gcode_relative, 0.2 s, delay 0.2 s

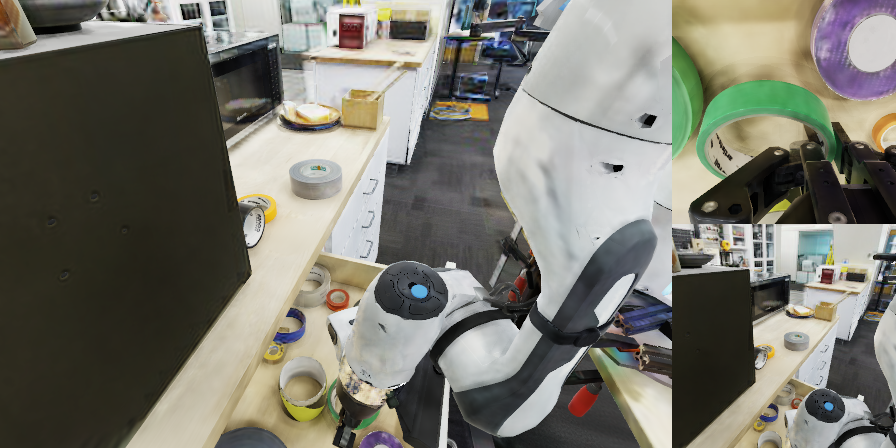R 507 237 -128, 18 -4 -98, 25 97 0, 11. Camera 498 487 454, 8 -80 -59, -100 -10 0

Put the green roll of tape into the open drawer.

G91 G1 X0.1 Y0.2 Z5.3 A0.0 B0.0 C0.0 S32.5
